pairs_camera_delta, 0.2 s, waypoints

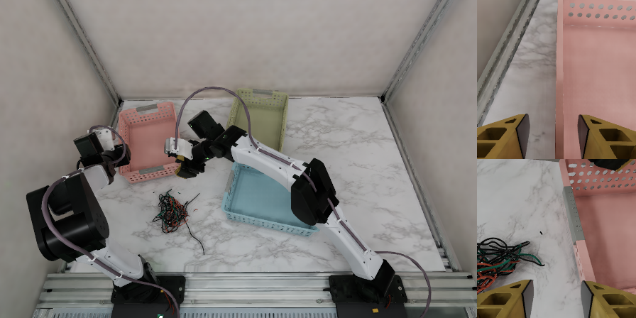R -190 24 837, -76 38 52, -10 -87 49, 36. L -417 -28 916, -15 -31 94, 97 -24 7, 35. Camera 834, -2 -54 -84

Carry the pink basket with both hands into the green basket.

R: position x=+0 y=+0 z=+0 rotation rx=-0.1 ry=+0.1 rz=+0.0 grip=-1 | L: position x=+3 y=+6 z=+8 rotation rx=-1.0 ry=+0.6 rz=-0.2 grip=+1
